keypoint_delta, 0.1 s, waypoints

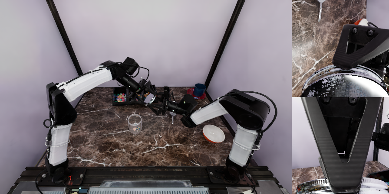R 28 414 465, -95 -21 23, 23 -1 97, 85. L 11 400 467, 74 65 -14, 65 -76 -9, 94. Camera 651, 0 64 76, 100 0 0

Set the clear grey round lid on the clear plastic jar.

R500500500503499508498499490 L501499501496501498504495498
